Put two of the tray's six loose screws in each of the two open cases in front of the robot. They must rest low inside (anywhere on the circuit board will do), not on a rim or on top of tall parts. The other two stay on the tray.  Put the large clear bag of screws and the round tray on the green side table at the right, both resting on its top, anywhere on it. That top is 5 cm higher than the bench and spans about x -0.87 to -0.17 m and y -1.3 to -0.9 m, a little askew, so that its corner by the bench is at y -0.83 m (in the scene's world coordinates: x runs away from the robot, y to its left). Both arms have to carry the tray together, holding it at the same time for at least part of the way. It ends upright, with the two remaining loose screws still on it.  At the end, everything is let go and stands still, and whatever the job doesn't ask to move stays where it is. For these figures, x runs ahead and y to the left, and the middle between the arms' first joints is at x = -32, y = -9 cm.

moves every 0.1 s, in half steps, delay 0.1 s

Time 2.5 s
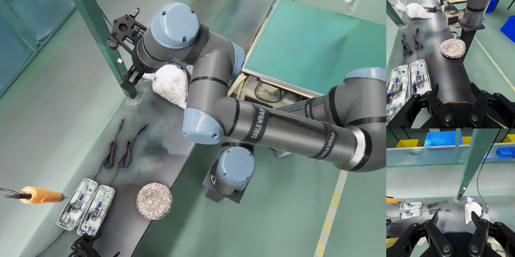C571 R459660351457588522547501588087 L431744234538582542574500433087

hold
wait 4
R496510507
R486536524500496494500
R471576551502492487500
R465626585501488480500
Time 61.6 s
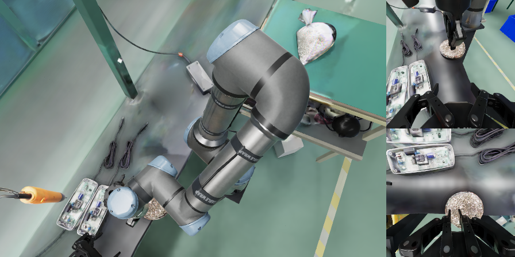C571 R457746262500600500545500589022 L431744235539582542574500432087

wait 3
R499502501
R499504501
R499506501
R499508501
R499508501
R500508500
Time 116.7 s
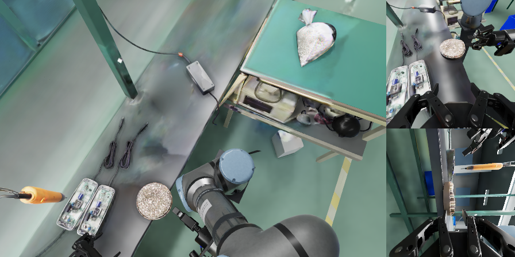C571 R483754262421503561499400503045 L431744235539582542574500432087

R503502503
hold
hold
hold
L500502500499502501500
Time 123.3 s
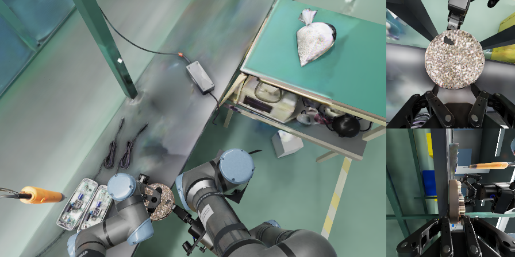C571 R476758268421500561500400500028 L450762274500600500467499406087

L491454503
L487454501506494495500
L485454495509488492500
L482454492513482488500
L482458489513480488500
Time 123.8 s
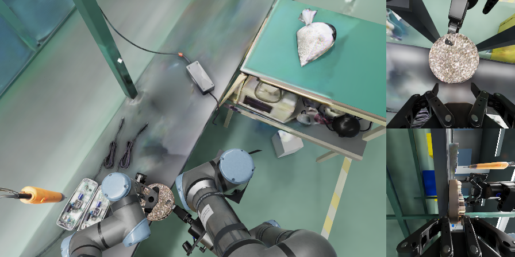C571 R476758268421500561500400500028 L449755274502600501468501405087

R501488501 L479460481519472482462
R500476500 L477462475523466478462
R497466503 L474464469529460473462
R496460504500502500490 L473464468532454470490
R490460510500504500490 L474466469531456471471
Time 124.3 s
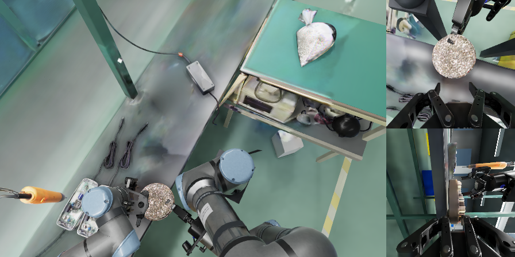C571 R476756269421500561500400500028 L446749271511599512484514402071

R484462515500508500490 L474468472528458471487
R480466519499510499490 L477472475525462474500
R477468522499512499490 L478474477525466477500
R475470523499512499490 L480476478523468478500
R474470525499512499490 L480476478522468480500
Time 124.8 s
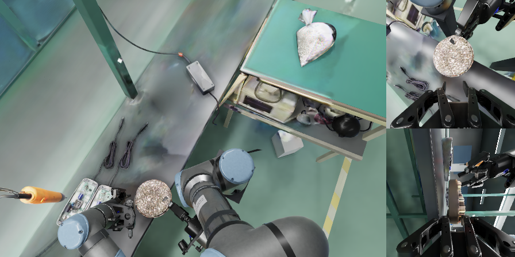C571 R474750271423500564500400500028 L442745267520593529507528404050

R478476520500510500490 L484480482518474484500
R477474519500510500490 L484480482518474484500
R477474519500510500490 L484480482518474484500
R475472520499510499490 L482480481519474482500
R480476516497508500490 L485482484516478485500
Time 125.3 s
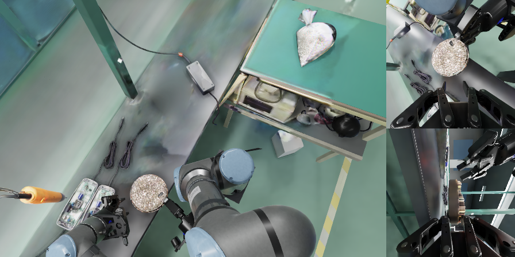C571 R470746275427499568500400499028 L440741264524588542524536410050

R478476518497510500490 L484482482516476482500
R478476518497510500490 L484482482516476482500
R477472519500510500490 L482480481518472481500
R480478516500508500490 L486484483516476485500
R478476518500508500490 L485482481516476485500
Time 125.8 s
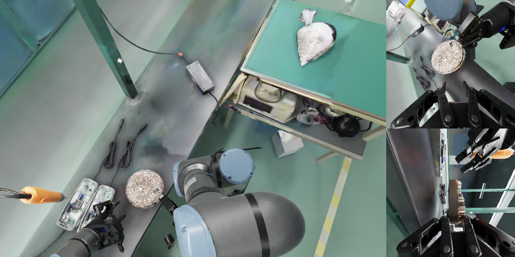C571 R467742278431499572500400499028 L437739262525581552539541417050

R478474518497508500490 L485482481518476484500
R477472519497508500490 L482480481519474482500
R480476516497508500490 L485482484516478485500
R480476516497506500490 L485482484515476484500
R480478516500506500490 L485484484515478484500
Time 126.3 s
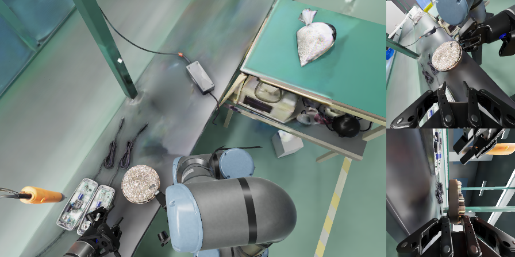C571 R464739281433499575500400499028 L435736259525575562551544426050

R481478515500506500490 L485484484515478484500
R481478515500506500490 L485484484516478485500
R484482512 L488486487513482488500
R485482511 L489488488512482489500
R487484509497504500490 L490488490510484490500
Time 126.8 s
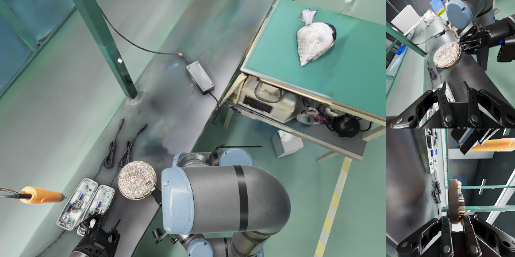C571 R461735284436499577500400499028 L433733257523567570563545437050

R487484509 L490490490510486490500
R487486509 L490490490510486490500
R488486508497504500490 L492490488509488492500
R490488507 L493492490509488492500
R490488507 L495492491507488493500
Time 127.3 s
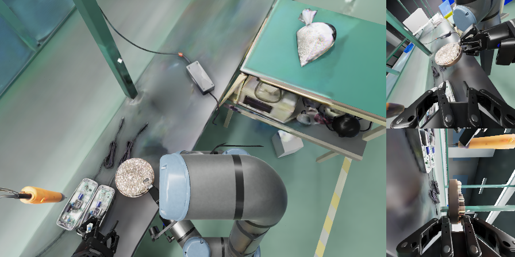C571 R459733286437499578500400499028 L431732255521562575570545444050

R491490505 L493494493507490493500
R493492504500502500490 L495494494506492495500
R493492501 L496496496504492496500
R493494501 L496496496504494496500
R493494501499502501490 L496496496503494494500
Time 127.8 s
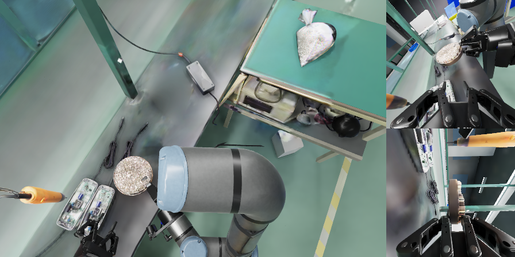C571 R458731287438499579500400499028 L430731254519559578574544449050

R494494503 L496496496503494494500
R494494503 L496496496504494496500
R496494501497502500490 L496496496504494496500
R496494501 L497496497504494496500
R496496501 L499496496503494497500
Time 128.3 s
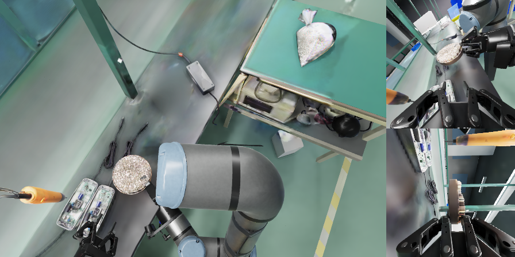C571 R457730287439499579500400499028 L430730254518557580576543452050

R496496501 L499496496503496497500
R494496500 L499498496503496497500
R494494500500502500490 L496498496503496497500
R494494500 L496498496504494496500
R496494501 L496498496504494496500
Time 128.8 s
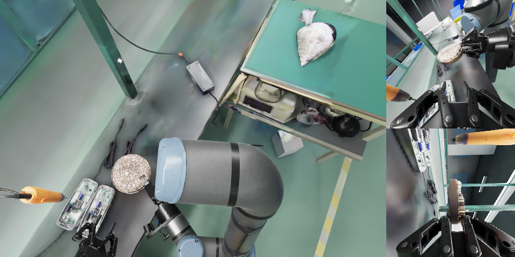C571 R456729288440499580500400499028 L429729253516556581578543455050

R496496501 L497498497
hold
hold
hold
hold
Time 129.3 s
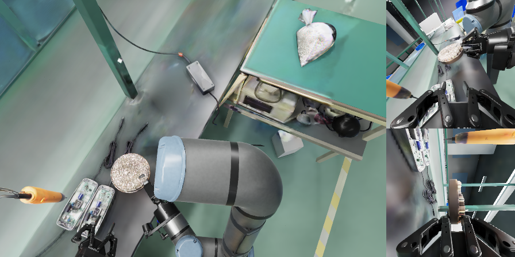C571 R456729288440499580500400499028 L429729253516554583580542457050

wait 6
L507498504502500493500
L525494518508496471500
L550484536515488437500
L570472555523478396500
L581458569527468357500
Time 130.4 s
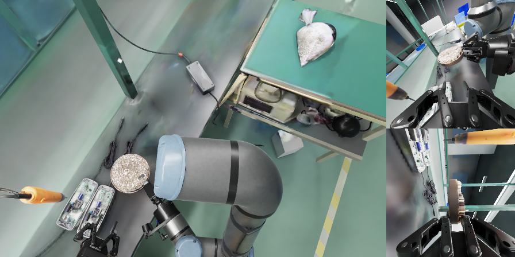C571 R456729288440500580500400500028 L431729254518551584583538459050

L577450576526458323500
L557450575522452298500
L532464569514446281500
L502488558506442278500
L480516546494442286500
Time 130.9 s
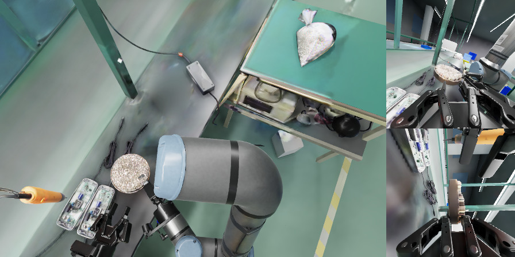C571 R456729288440500580500400500028 L443722265529513595586454479050

L468542533488446306500
L470558520484454337500
L476556512486466376500
L483544505488478420500
L491528503494486453500
